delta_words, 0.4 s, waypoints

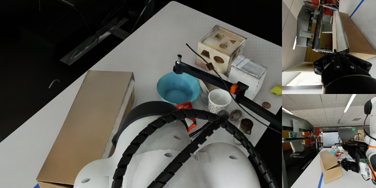R -167 970 496, -37 10 93, 17 98 -4, 3. Camera 1132, 0 76 65, 100 0 0

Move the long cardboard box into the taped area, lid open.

R down 3 away 1 tipaway 0 close 3
